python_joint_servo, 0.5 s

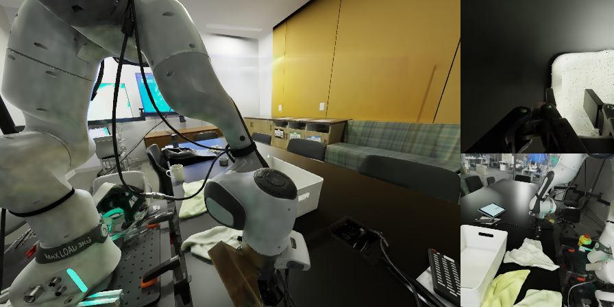R joints -10 28 -17 -136 38 153 -71, 403 -213 52, -3 17 -99, -17 97 17, 35. Camera 266 -441 509, 36 88 -30, 92 -39 -6
arm.servo_j([-0.168, 0.482, -0.296, -2.373, 0.668, 2.664, -1.245])
arm.gripper.move(0.035)

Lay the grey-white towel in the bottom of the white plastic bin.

arm.servo_j([-0.210, 0.581, -0.235, -2.329, 0.729, 2.717, -1.297])
